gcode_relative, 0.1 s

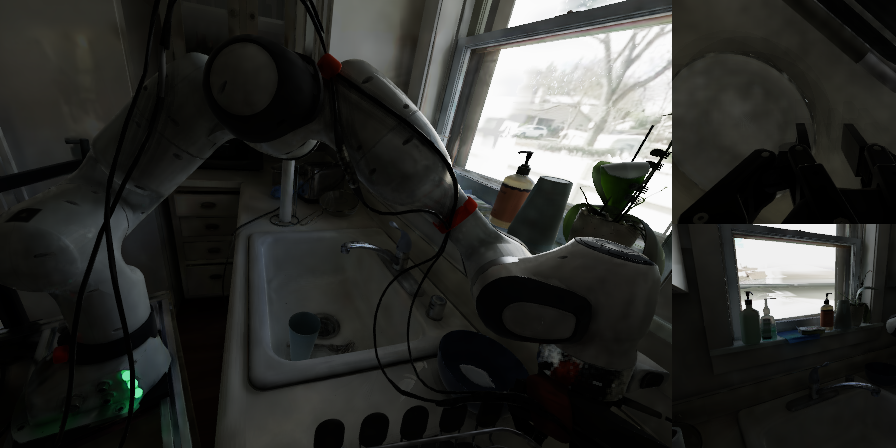R 515 -529 52, 3 -19 -98, -24 95 -19, 31. Camera 85 -500 506, 55 72 -42, 82 -56 11

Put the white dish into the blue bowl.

G91 G1 X0.2 Y-0.5 Z-2.9 A0.0 B0.0 C0.0 S31.6
